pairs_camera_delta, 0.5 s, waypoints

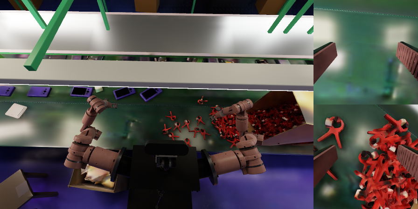R 470 83 1215, 1 18 98, 86 -51 8, 81. L -370 26 1226, 5 17 98, 100 -6 -4, 81. Camera 1253, 0 -48 -88

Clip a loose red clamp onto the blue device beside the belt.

R: position x=-73 y=+77 z=+64 rotation rx=-0.4 ry=+0.9 rz=+22.7 | L: position x=+21 y=-103 z=+100 rotation rx=+10.5 ry=-3.7 rz=-13.4
